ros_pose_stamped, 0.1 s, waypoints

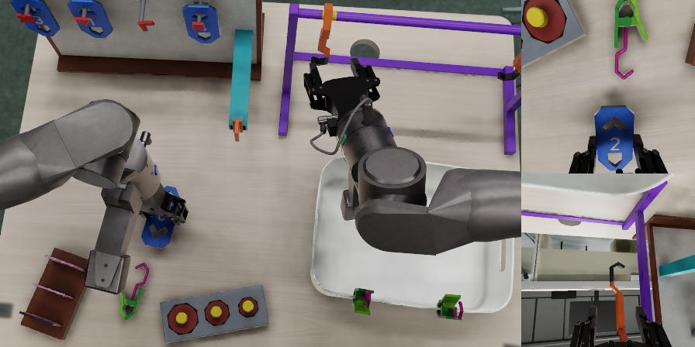R 507 -64 189, 81 18 -55, -21 98 1, 48. L 327 171 41, -7 -7 -100, 16 98 -8, 44. Camera 124 9 975, 28 2 -96, 7 -100 0
right_pose: {position: {x: 0.5072, y: -0.0643, z: 0.1894}, orientation: {x: -0.088, y: 0.877, z: 0.055, w: 0.469}}
right_gripper: {position: 0.0479}
left_pose: {position: {x: 0.3269, y: 0.1709, z: 0.0413}, orientation: {x: -0.084, y: -0.995, z: 0.037, w: 0.030}}
left_gripper: {position: 0.0436}

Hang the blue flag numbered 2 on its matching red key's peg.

right_pose: {position: {x: 0.4918, y: -0.0731, z: 0.1908}, orientation: {x: -0.044, y: 0.904, z: 0.054, w: 0.422}}
right_gripper: {position: 0.0496}
left_pose: {position: {x: 0.3345, y: 0.1883, z: 0.0615}, orientation: {x: -0.001, y: -0.992, z: 0.109, w: 0.068}}
left_gripper: {position: 0.0325}
